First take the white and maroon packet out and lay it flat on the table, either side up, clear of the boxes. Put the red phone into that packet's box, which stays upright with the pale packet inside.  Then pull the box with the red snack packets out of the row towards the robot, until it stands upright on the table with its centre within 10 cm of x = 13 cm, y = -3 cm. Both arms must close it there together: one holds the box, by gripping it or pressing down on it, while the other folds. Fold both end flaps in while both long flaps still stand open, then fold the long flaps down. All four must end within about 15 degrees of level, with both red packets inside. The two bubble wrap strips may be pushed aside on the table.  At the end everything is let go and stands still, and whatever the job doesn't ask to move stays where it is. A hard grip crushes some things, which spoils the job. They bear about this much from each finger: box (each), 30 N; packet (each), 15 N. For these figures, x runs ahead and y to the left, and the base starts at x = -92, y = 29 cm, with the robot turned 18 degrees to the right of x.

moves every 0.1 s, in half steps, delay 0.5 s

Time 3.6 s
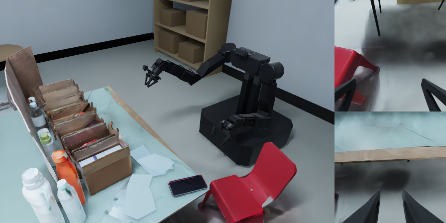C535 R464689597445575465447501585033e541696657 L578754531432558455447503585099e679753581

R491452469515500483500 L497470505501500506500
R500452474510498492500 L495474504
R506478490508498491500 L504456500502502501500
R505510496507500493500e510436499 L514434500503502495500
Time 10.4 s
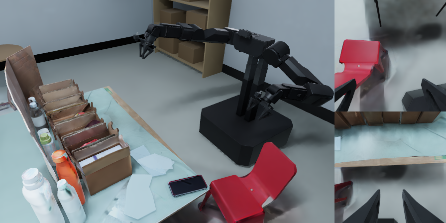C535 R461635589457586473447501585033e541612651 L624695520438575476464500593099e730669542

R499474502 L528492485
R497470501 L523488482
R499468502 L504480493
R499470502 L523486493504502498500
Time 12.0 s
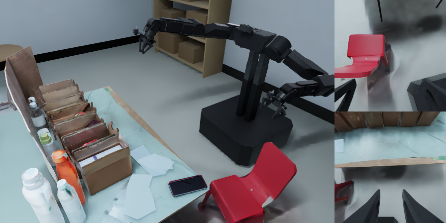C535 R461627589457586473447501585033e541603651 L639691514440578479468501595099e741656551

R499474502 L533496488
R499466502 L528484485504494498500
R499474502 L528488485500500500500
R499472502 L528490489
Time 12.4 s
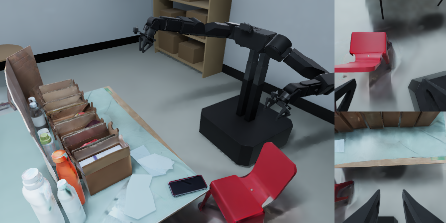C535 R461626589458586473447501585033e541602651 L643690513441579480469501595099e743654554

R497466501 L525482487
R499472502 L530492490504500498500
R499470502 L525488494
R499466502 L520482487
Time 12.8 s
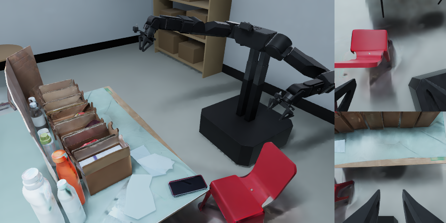C535 R461624589458586473447501585033e541600651 L647690511442579481470500595099e745652556

R499468502 L510482495
R499476502 L522492495
R499476502 L522492495
R499476502 L519490493
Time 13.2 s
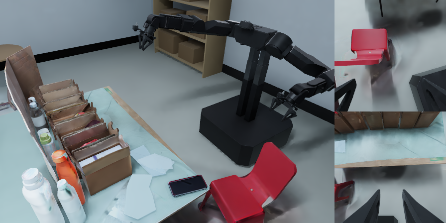C535 R461622589458586473447501585033e541598651 L651689510442580483471500596099e746650557

R499478502 L519492493502500497500
R497476501 L518488494
R499472502 L525496490e504488509
R499478502 L518488494e502492508
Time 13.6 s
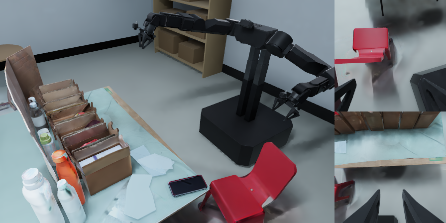C535 R461620589458586473447501585033e541596651 L653688509443580483471500596099e747647558

R497478501 L520488491
R499484502 L520498491501500498500
R499482502 L514488490
R499484502 L514486490
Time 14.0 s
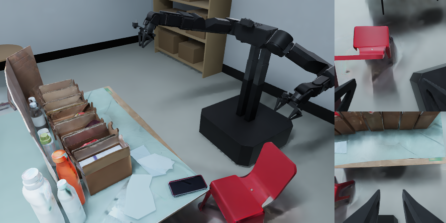C535 R461618589458586473447501585033e541594651 L656687508443581484472500596099e748645559

R499490502 L517498492
R499484502 L516498493
R499480502 L517496492
R497484501 L516498493499500497500
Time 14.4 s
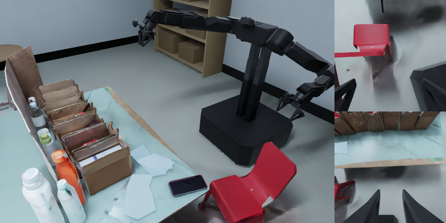C535 R461616589458586473447501585033e541592651 L659687507444581484472499596099e748644561

R497478501 L515494495
R499480502 L514490497
R499486502 L511494502
R499490502e499504502 L509500501
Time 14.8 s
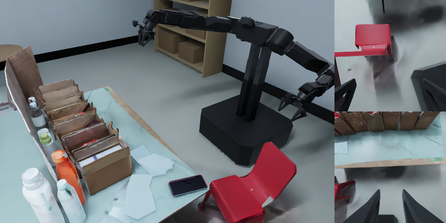C535 R461616589458586473447501585033e541592651 L660686506444581484472500596099e749643561

R499492502e499506502 L507500500
R497494501 L507500500
R499492497 L507502500
R498490499 L507502500
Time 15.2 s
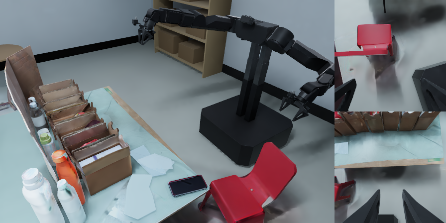C535 R461614589458586473447501585033e541590651 L662685505444581483472501596099e749641561

R499492502 L504502500
R500492500
R499492502
R499492502
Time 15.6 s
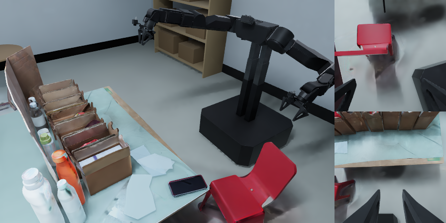C535 R461614589458587474447500585033e540591651 L662685505444581483472501596099e749641561

R497490501
R499494502
hold
hold
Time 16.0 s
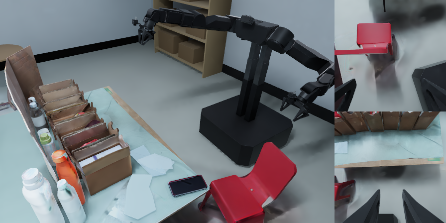C535 R461614589458587473447500585033e540591651 L662685505445582484472501596099e749641561

hold
R497494501499502502500e500498500
R492480502495506504500e499498502
R488460504492508509500e498496503
R488436500485510512500e499494506
R486412496481512519500e499490506
R489400495484512525500e497490508
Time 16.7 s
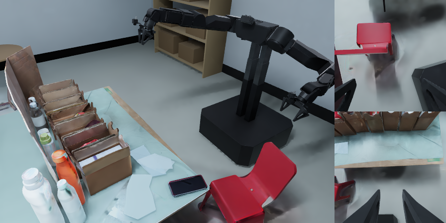C535 R461614589457586473447500585033e540591651 L663685505445582484472500596099e749641562

R502398485483510527500e495494511
R513404480490510534500e494500513
R530428467493504531500e492508514
R553456448494496525500e491512511
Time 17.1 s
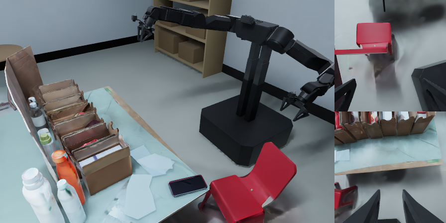C535 R458608590452583471453503588033e540591651 L663685505445582484472500596099e749641562

R577480430496488518500e493510507
R596508418502482515500e495510504
R610548415509478508500e496512500
R620590421516476501500e496514500
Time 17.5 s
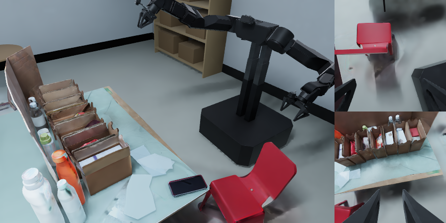C535 R461588585437569463459510590033e541588652 L663685505445582484472500596099e749641562

R625628436522476495500e496516500
R622656459528478489500e496518500
R620674485536482484500e497518498
R612684509539484482500e498518496
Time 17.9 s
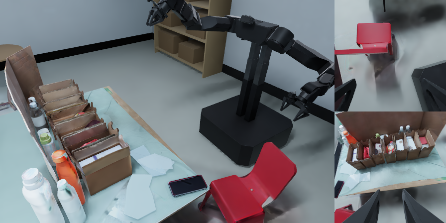C535 R477584571435562456452511587033e540589653 L663685505445582484472500596099e749641562

R604682530539486482500e497518498
R589670551539492482500e496518500
R575650561538496484500e496518500
R559622560532498487500e497516498
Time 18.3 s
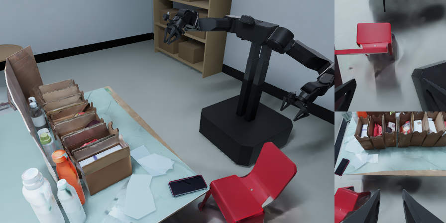C535 R501607560447572456441505580033e540590652 L663685505445582484472500596099e749641562

R544594554525498490500e496512502
R525562539518498494500e496510502
R510534522509500496500e496508502
R501522513
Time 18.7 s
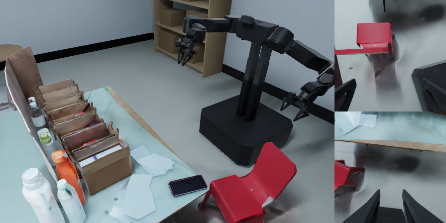C535 R521639565460587473436494577033e540592651 L663685505445582484472500596099e749641562

R498518511
R498518511
R498518511
R498518511
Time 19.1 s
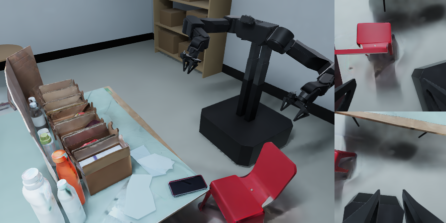C535 R528652572465592484434488574033e540594650 L663685505445582484472500596099e749641562

R499516509
R499510506
R501506503
R502504501
R502504501
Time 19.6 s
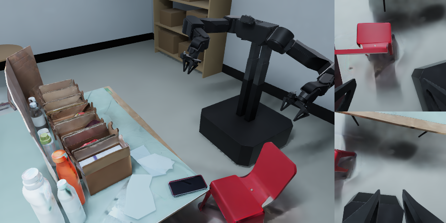C535 R528653572465592485434487574033e540594651 L663685505445582484472500596099e749641562

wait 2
B505500500
B510500500
B515499500
B519499501
B520499501
B520499501
B520498501
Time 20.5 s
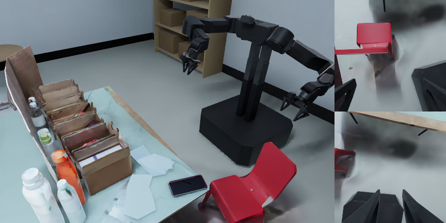C535 R528654573466593486435487575033e539594651 L663685505445582484472500596099e749641561

B520498501
B520498501
B521498501
B521498501
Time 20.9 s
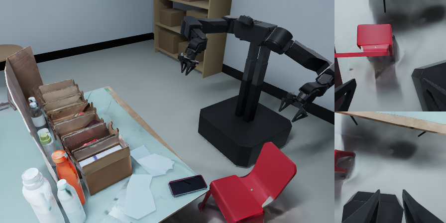C535 R525654571466593486435487575033e536594649 L659685503445582484472500596099e746641559

B521498501
B521498501
B520498501
B520498501
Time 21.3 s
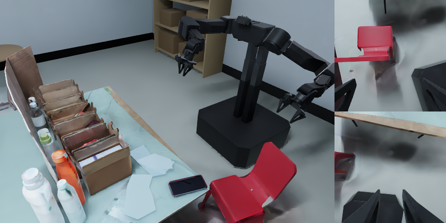C535 R521654568466593486434487574033e532594646 L655685501445582484472500596099e742641557

B520498501
B520498501
B520498501
B520498501
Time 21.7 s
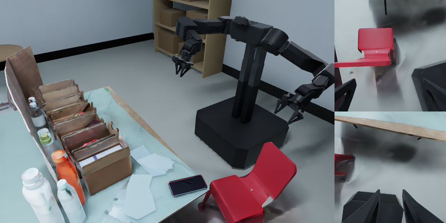C535 R517654566466593486434487574033e528594643 L651685498445582483471500596099e737641555

B520498501
B520498501
B521498501
B521498502
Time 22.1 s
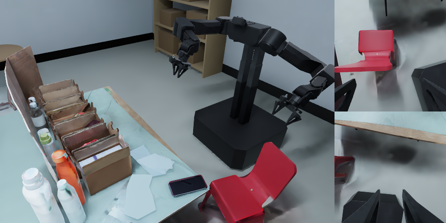C535 R513654563466593486434487574033e523594640 L647685496445582483471500596099e733641553

B521498501
B520498501
B520498501
B520498501
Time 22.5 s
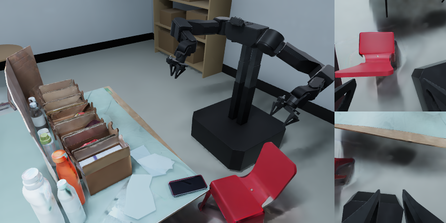C535 R508654560466593486434487574033e519594638 L643685493445582483471500596099e729641550

B520498501
B520498501
B520498501
B520498501
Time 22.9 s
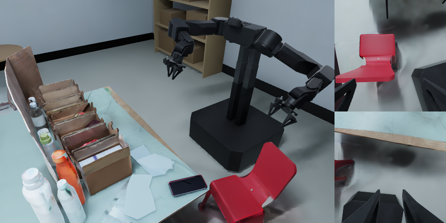C535 R504654557466593486434487574033e515594635 L639685491445582483471500596099e725641548

B520498501
B521498501
B521498502
B521498501
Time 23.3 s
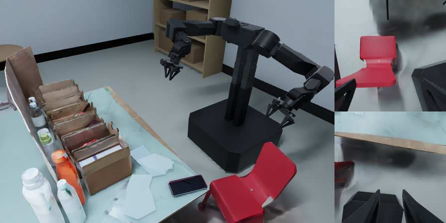C535 R500654555466593486434487574033e511594632 L636685488445582483471500596099e721641546

B520498501
B520498501
B520498501
B520498501
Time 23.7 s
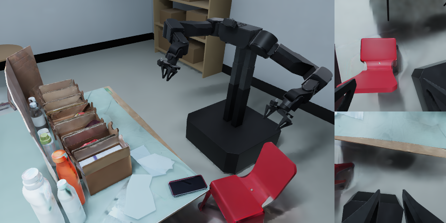C535 R496654552466593485434487574033e507594630 L632685486445582483470500596099e717641543

B520498501
B520498501
B520498501
B520498501
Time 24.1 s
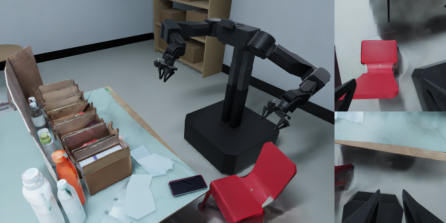C535 R492654549466593485433487574033e502594627 L628685483445582483470500595099e713641541

B521498502
B521498502
B521497501
B520497501
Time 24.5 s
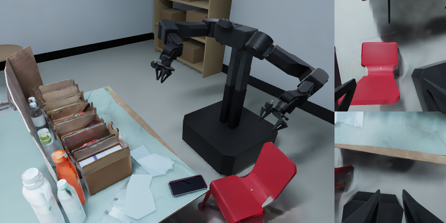C535 R488654547466593485433487573033e498594624 L624685481445582483470500595099e709641539

B520497501
B520498501
B520498501
B520498501
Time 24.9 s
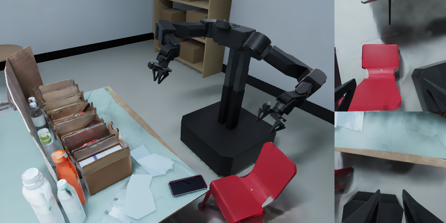C535 R484654544466593485433487573033e494594621 L620685478445582483470500595099e705641536

B520498501
B520498501
B521498501
B521498501
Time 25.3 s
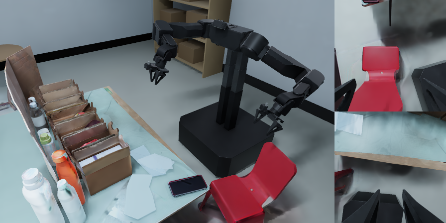C535 R480654541466593485433487573033e490594619 L616685476445582482470500595099e701641534

B521498501
B520498501
B520498502
B520498501
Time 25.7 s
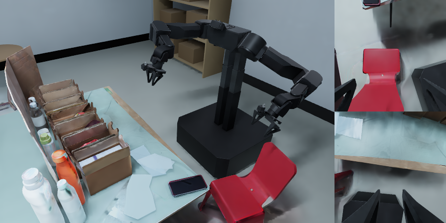C535 R476655538466593485433487573033e485594616 L612685473445582482470500595099e697641532

B520498501
B520498501
B520498501
B520498501
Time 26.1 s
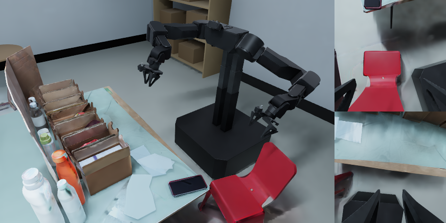C535 R472655535466593485433487573033e481594613 L608685471445582482469500595099e693641529

B520498502
B520498501
B521498501
B521498501
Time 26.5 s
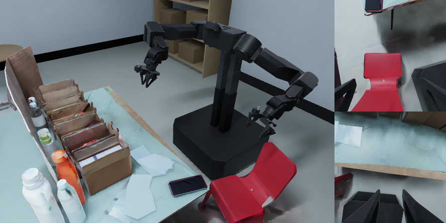C535 R468655533466593485433487573033e477594610 L604685468445582482469500595099e689641527

B521498501
B521498501
B520498501
B520498501
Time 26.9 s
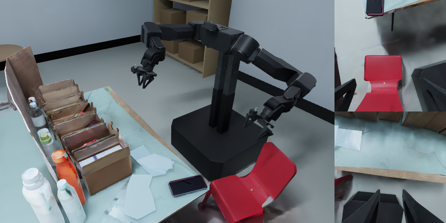C535 R464655530466593485432487573033e473594607 L600685466445582482469500595099e685641525

B520498501
B520498501
B520498501
B520498502
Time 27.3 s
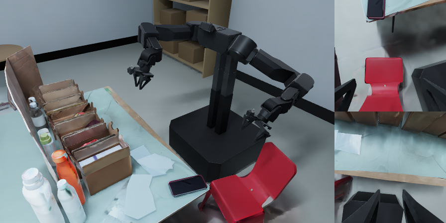C535 R460655527466593485432487572033e469594605 L596685463445582482469500595099e681641522

B520498501
B520498501
B520498501
B520498501
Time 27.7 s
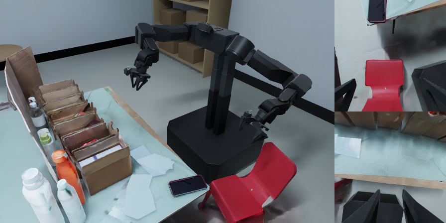C535 R456655524466593485432487572034e465594602 L592685461445582482469500595099e677641520

B520498502
B521498501
B521498501
B521498501
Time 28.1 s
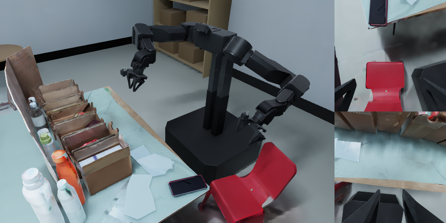C535 R452655521466593485432487572034e460594599 L589685458445582482468500595099e673641518

B521497501
B520497501
B520497501
B520498501
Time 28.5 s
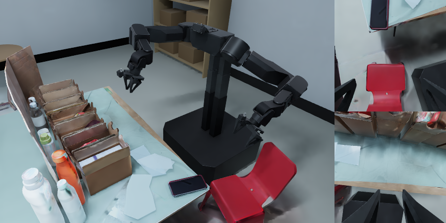C535 R448655518466593485432487572034e456594596 L585685455445582482468500595099e669641515

B520498502
B520498501
B520498501
B520498501
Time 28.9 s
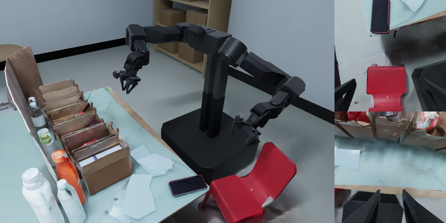C535 R444655516466593485432487572034e452594593 L581685453445582481468500595099e665641513

B520498501
B520498501
B521498502
B521498502
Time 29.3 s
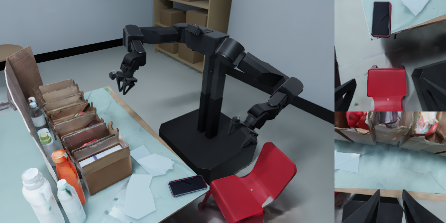C535 R440655513466593485432487572034e448594591 L577685450446582481468500595099e661641510

B521498501
B520498501
B520498501
B520498501
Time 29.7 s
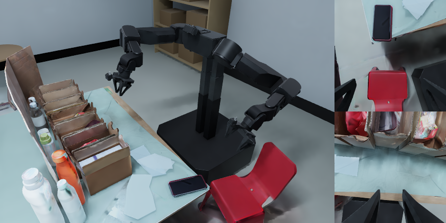C535 R436655510466593484431487572034e444594588 L573685448446582481468500595099e657641508

B520498501
B520498501
B520498501
B520498501
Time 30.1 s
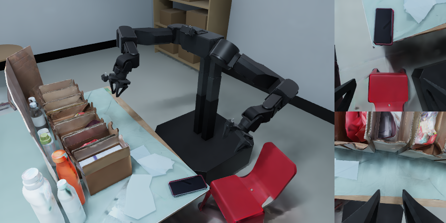C535 R432655507466593484431487571034e440594585 L569685445446582481467500595099e653641506

B520498501
B520498501
B520498501
B521498501
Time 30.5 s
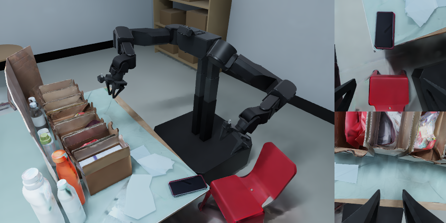C535 R428655504466593484431487571034e435594582 L565685443446582481467500594099e649641503

B521498501
B521498501
B520498501
B520498501
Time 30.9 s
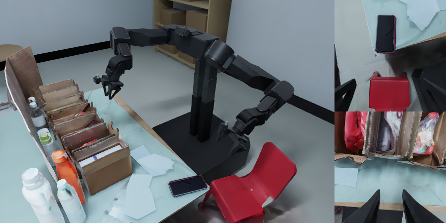C535 R424655501466593484431487571034e431594579 L562685440446582481467500594099e645641501

B520498502
B520498501
B520498501
B520498501
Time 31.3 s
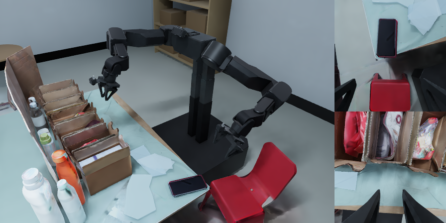C535 R420655498466593484431487571034e427594576 L558685437446582481467500594099e641641498

B520498501
B520498502
B520498501
B521499501
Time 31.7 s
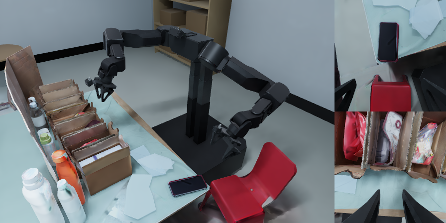C535 R416655496466593484431487571034e423594573 L554685435446582481467500594099e637641496

B521499501
B521499501
B520499501
B520499501
